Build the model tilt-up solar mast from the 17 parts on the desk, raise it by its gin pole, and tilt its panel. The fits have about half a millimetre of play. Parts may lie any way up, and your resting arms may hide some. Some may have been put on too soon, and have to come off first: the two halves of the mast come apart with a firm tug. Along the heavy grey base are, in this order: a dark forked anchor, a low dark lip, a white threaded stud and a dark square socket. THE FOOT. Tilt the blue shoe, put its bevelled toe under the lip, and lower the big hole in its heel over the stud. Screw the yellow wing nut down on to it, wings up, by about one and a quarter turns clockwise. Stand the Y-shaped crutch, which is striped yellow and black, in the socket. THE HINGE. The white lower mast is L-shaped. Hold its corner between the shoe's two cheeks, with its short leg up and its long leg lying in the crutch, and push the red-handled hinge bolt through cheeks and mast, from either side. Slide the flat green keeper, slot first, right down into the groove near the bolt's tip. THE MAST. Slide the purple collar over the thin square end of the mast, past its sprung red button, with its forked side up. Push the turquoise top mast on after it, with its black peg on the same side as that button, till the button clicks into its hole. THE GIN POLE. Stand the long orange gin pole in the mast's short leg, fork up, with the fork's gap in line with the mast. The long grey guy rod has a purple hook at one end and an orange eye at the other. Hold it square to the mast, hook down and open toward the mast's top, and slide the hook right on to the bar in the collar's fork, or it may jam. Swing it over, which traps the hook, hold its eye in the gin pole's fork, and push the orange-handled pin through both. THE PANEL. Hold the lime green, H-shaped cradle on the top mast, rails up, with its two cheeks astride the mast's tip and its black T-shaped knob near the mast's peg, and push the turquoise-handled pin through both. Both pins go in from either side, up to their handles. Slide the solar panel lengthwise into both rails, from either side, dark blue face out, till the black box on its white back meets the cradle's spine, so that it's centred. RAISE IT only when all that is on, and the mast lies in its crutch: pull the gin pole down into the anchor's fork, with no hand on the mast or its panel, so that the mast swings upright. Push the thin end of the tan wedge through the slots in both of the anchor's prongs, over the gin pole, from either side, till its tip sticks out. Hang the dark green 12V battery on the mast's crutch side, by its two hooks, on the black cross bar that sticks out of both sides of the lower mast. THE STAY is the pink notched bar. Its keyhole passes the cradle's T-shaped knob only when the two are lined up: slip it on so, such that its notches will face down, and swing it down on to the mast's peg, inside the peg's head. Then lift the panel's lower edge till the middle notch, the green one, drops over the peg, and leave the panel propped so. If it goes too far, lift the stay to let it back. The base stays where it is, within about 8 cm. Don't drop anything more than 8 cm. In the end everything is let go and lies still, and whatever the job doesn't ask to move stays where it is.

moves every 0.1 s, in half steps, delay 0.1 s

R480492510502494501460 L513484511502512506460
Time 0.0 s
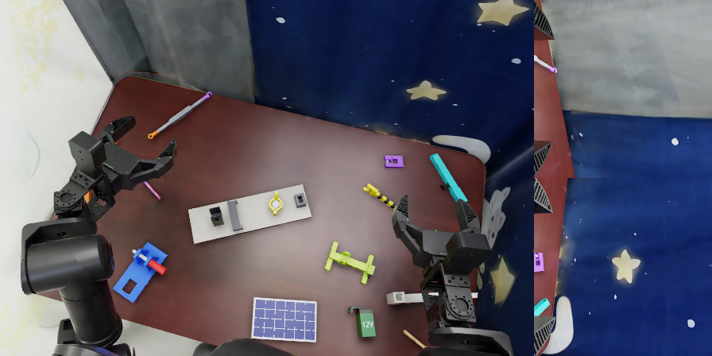C569 R578686314510527596599501490094e562715196 L448686351549527583586501449095e422715237

R461484522504488501460 L528470519503522510460
R425470536507476502460 L547450532502536522460
R403460545509468504471e534490540 L561440539499550532468
R388452543511466503486e540488545 L553444531489548543485
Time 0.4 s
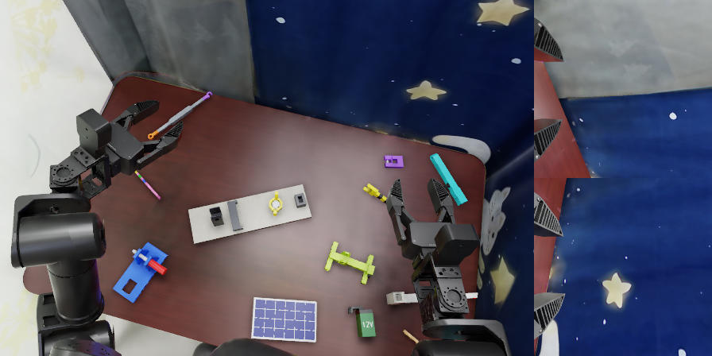C569 R567681319497523597600503503054e564715201 L456679355563533571572510431056e411707250

R388452539510466499494 L543460519478542548494
R376452532510462499500 L530474504475530545500
R372452525510460499500 L513490494475518543500
R370456513510460497500e535476556 L508500485473514537500
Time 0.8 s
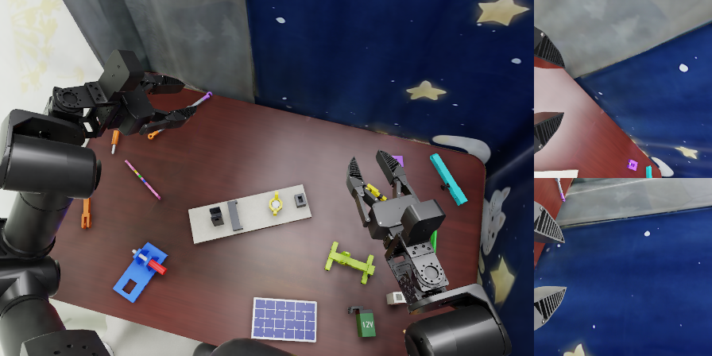C569 R542672326471516594596502529045e570712211 L464673356564563545546516413046e394679275

R371458506509460495500e539470557 L502500485475510534500
R372464497506460492500 L501504483476506532500
R368466488506460492500 L499506484479504529500
R368472476507458490500 L497508484481502526500
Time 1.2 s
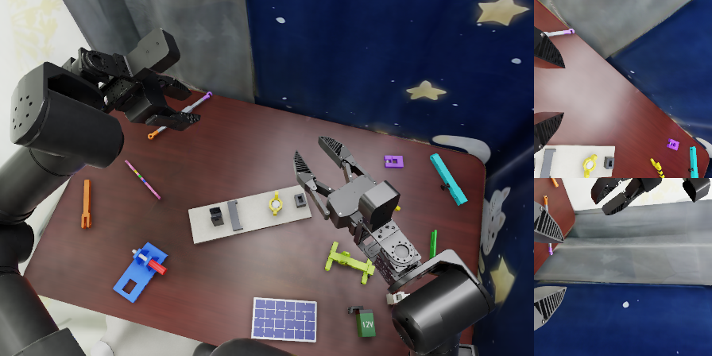C569 R515663327445513583583497556045e575706223 L465675352549583526536508407046e393656285

R366478468507456488500e520458563 L496508485480502525500
R371490458504456484500e521452565 L493508483480500525500
R376500453503456482500 L492510486483498526500
R379514441502454479500 L492512486480496531500e541390513
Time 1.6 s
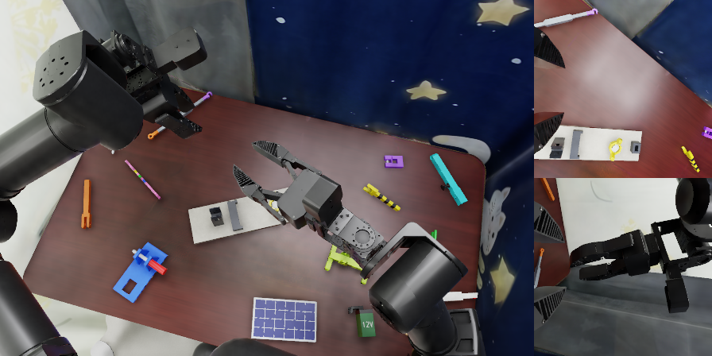C569 R487660319423516562560488579045e577698236 L465679347534594510533499406046e397638290

R384526436499454475500 L491522482476494534500
R396542428498454471500 L485536484474490541500
R405558423497454468500 L486554479471486544500
R432582424495454460500e503424560 L485550490479486535500
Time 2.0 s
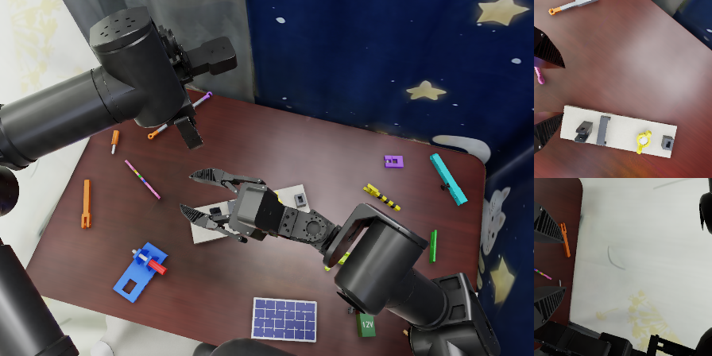C569 R464667304411532532527481594045e577687249 L465686341509599491538489408046e409620293

R454598426491456455500e502418558 L486542496488488522500
R494616443489464449500 L490522501495492510500
R517624451487468448500 L495504504
R553618476484478446500 Le511480495
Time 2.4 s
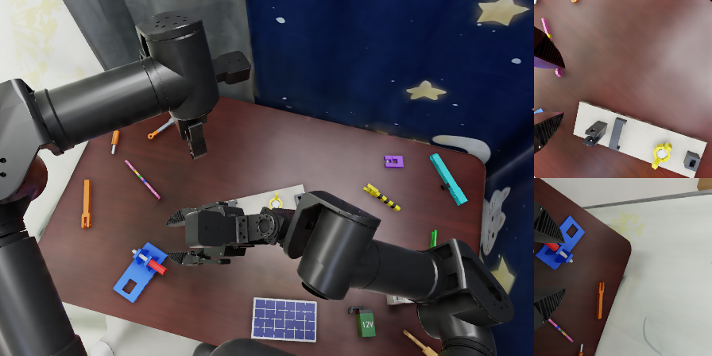C569 R457688289421562501491486599045e576672259 L463693340496599483546487412046e421616296

R579610492484484446500 Le512474492
R602588514487494449500 L495494506
R615574525486500452500
R623554537487506456500
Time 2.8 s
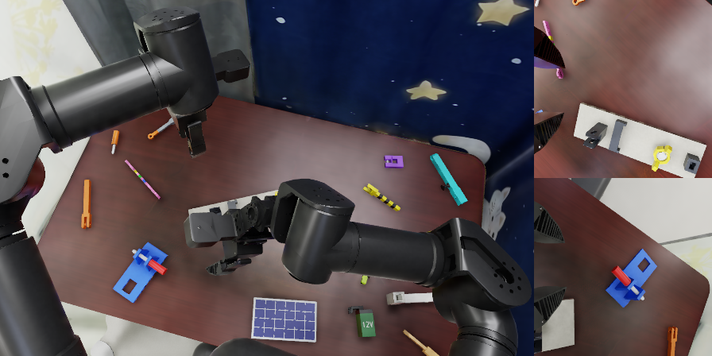C569 R474709287450585485478504598045e578659264 L463692341496599484546487412046e423613295

R629540542490510459500 Le514474492
R632520547492516465500 Le518470491
R632504547492520467500 L496496507
R631488550494522471500
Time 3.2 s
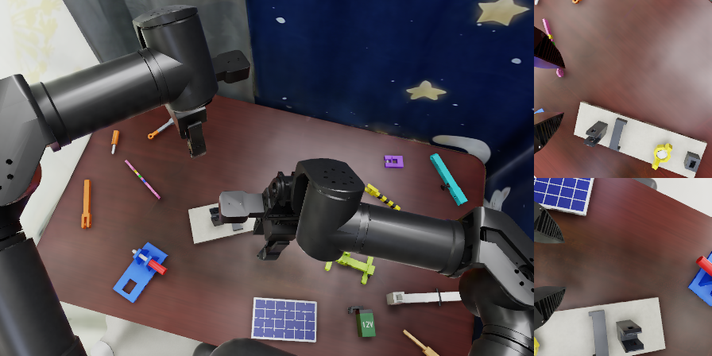C569 R500716295474594480489518598045e582646264 L463692340496599483546487412046e424610294

R629478550496522472500
R628466548497524476500 Le518472491
R625456545498526480500 Le519468488
R623444544501528481500 L493494506
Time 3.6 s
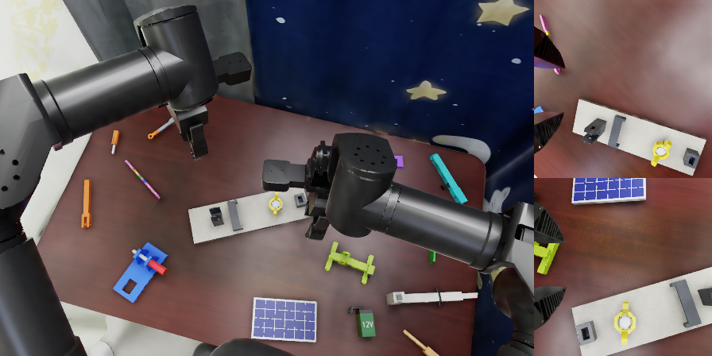C569 R527710304488597479508522597045e587635261 L463693340497598483546486412046e425608294

R617438539501530483500
R608434533502528487500
R598434528505526490500 Le518476491
R570450519504518493500 Le520474490
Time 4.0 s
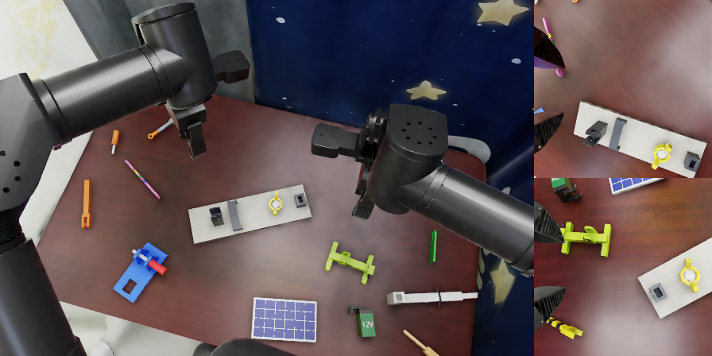C569 R549698311495598481530520593045e592625256 L463693340497598483546486412046e426607293

R545466512503512495500 L493496506
R520484505501506498500
R509494502
hold
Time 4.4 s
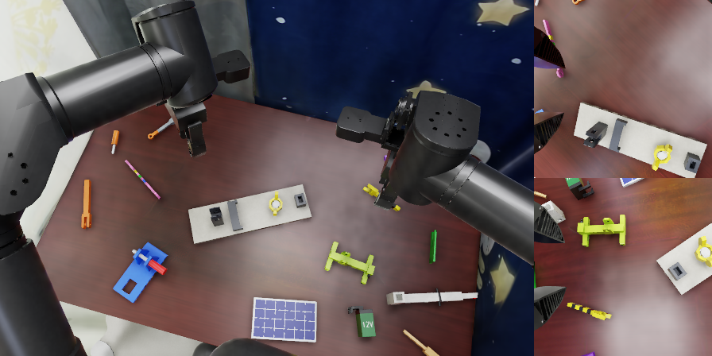C569 R557692313496598483537517591045e594620253 L463693340496599483546487412046e428604292

hold
hold
hold
hold
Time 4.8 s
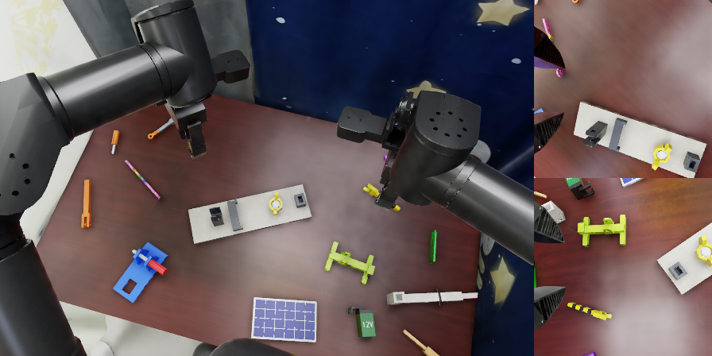C569 R557692313496598483537517591045e594620253 L463693340496599483546487412046e428603291

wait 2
R505478503498498501500 L480492510502508506500
R507458504498496499500 L457484519502516514500
R533442526501494498500 L428468533504526522500
R553438539501494498500 L407456546508536527500
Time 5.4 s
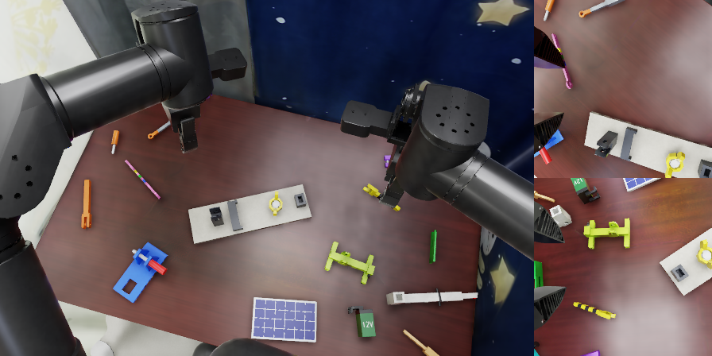C569 R559686314497598482535518592045e594618252 L457690344488598486539491408046e428601290

R557500540509504502500e506492492 L398440557512540528500
R547566534514508504500e522526491 L401432562516544527500
R531572514507506504500 L411420567519544524500e450472464
R511552503506504505500 L419414567520544519500e441478463
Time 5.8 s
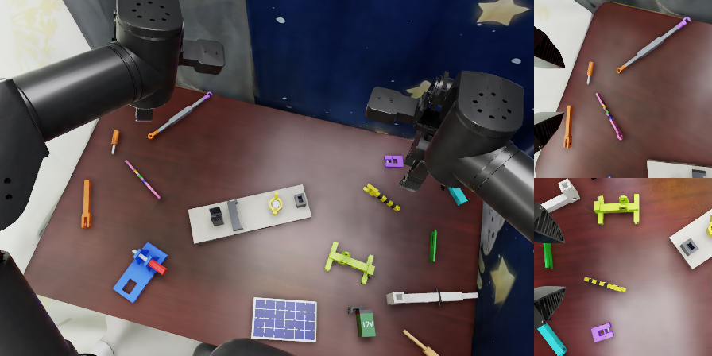C569 R570689321496599488537512592045e596617251 L437677358467594504508507401046e424594284

R496522501 L438408568525544516500
R496508499 L447398569529544514500
R496500501 L463388567531546512500
L471384567532546510500e433502461
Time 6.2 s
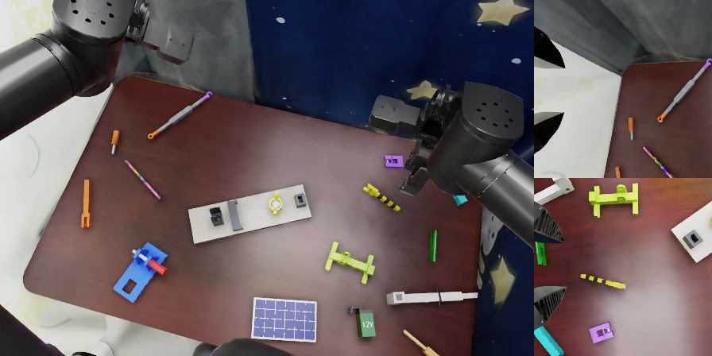C569 R571694321494599490538511592045e598621250 L425657373462586535472525407046e413590275

L491378561535546506500e430512466
L508376556537548504500
L526370547537550504500
L533370541538548502500
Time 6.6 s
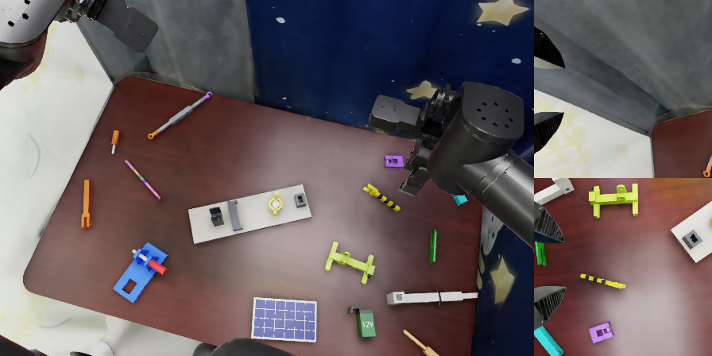C569 R571694322494599491538511592045e598621250 L424631386476570567439543433046e401591268

L550372527538548502500e455528490
L561376518538548502500e458536500
L583386507539552497500
L591396497537552500500
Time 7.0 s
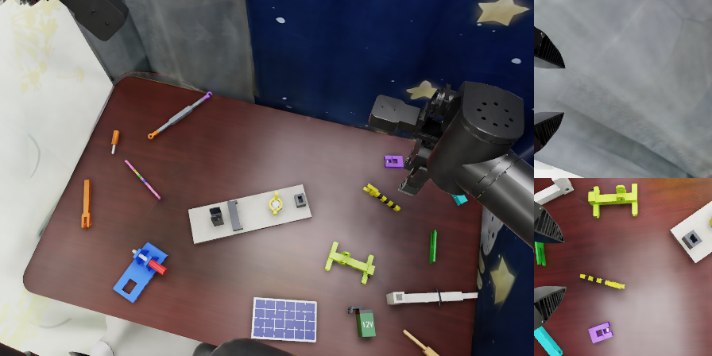C569 R570694322494599490537511592045e598621250 L436605392504547588421555474046e393595265

L596408479538550502500
L603416466537548500500e480530510
L613438453534550501500e478540519
L620454447531550499500
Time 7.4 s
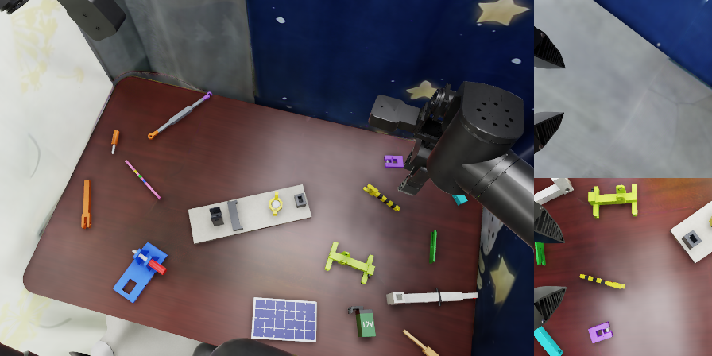C569 R570694322494599490537511592045e598621250 L457585387538521590419555521046e390598265

L620472438530548502500
L618480433530548504500
L616494427530546502500e494530523
L613506422530546502500e497534526
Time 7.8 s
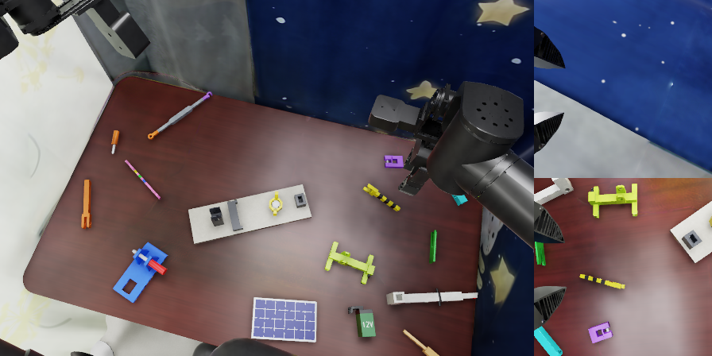C569 R570694322494599491537511592045e598621250 L482578374568502573433544560046e389602267

L609526414526546503500
L602538414524544503500
L597550412524544503500
L593558413524542505500
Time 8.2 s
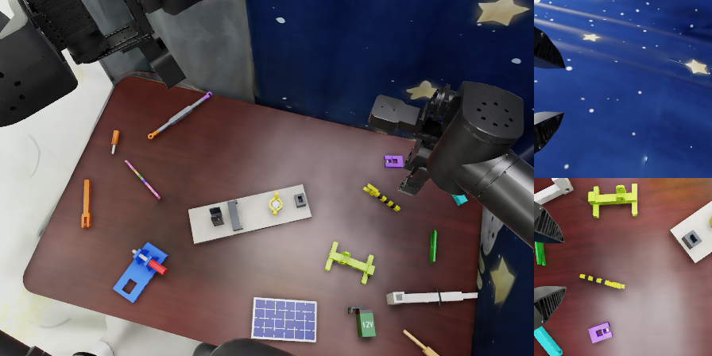C569 R570694322494599491537511592045e598621250 L505582355589491546458527587046e389607272

L587568410523542506500
L582576410523542506500e517530537
L573588414523540508500e518536541
L565594415521540507500
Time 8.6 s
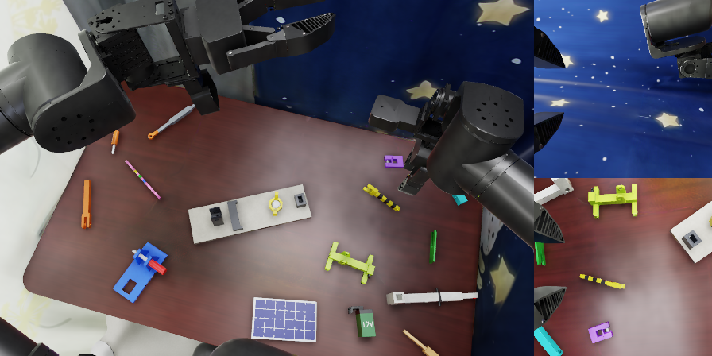C569 R570694322494599491537511592045e598621250 L522595336598490514486507599046e392611278

L557600415521540507500
L553606418521540508500
L543616425520538511500
L536618429520538511500
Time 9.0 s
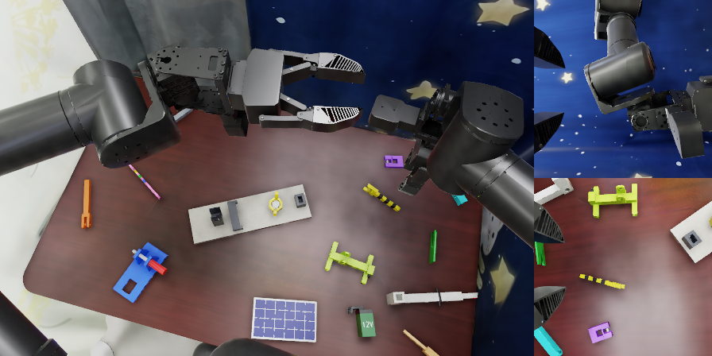C569 R570694322494599491537511592045e598621250 L533615318598496483516489598046e398616285

L523622437522536510500e539542541
L518626441522536510500e540548538
L510626449522538510500
L506628450524538512500
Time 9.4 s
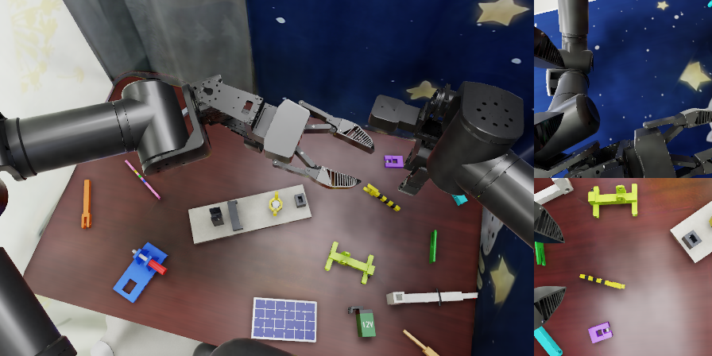C569 R570694322494599491537511592045e598621250 L538641304589509456545475586046e407623293

L495634462525534514500
L488636466525536516500
L479638479528536517500
L473638487530536518500e547548520
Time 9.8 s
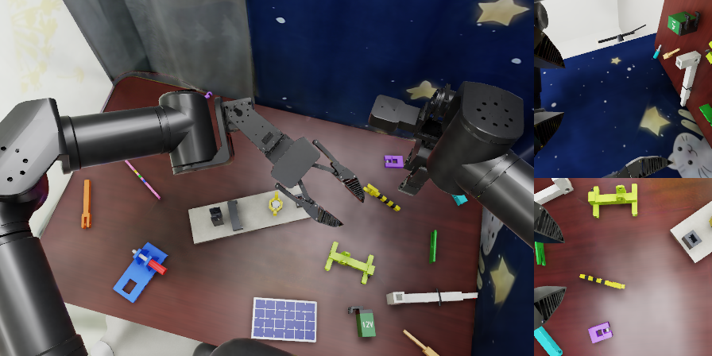C569 R570694322494599491537511592045e598621250 L536668295572530437569465563046e418630299

L461634503535534521500e544544514
L458626512535534521500
L451618531540534524500
L441620542544534529500
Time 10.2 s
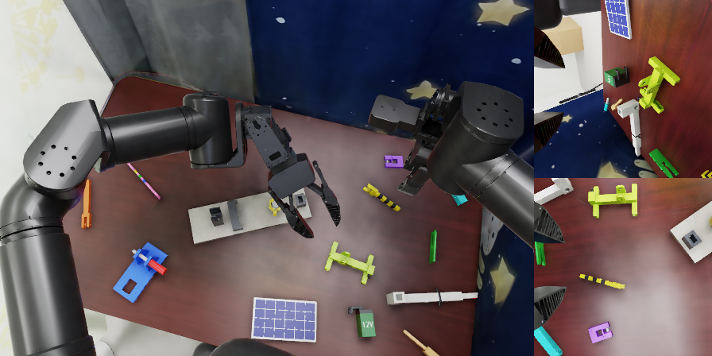C569 R570694322494599491537511592045e598621250 L527696296547558433588465532046e428636302

L437602564549532532500
L433588580551530533500
L443558589549522534500
L449536592547518532500
